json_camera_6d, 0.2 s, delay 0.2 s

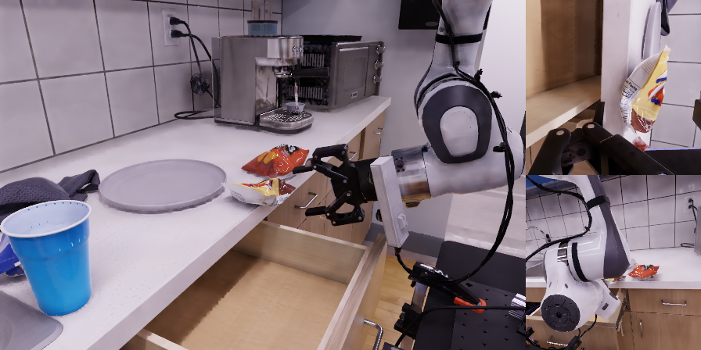R 70 31 688, -90 17 41, -30 -91 -27, 81. Camera 317, 0 -93 -36
{"arm": {"position": [0.070, 0.031, 0.688], "rotation": [-0.324, 0.365, -0.873, -0.299, -0.915, -0.272], "gripper": 0.081}}

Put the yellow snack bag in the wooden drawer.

{"arm": {"position": [0.034, 0.035, 0.713], "rotation": [-0.358, 0.337, -0.871, -0.255, -0.932, -0.256], "gripper": 0.082}}
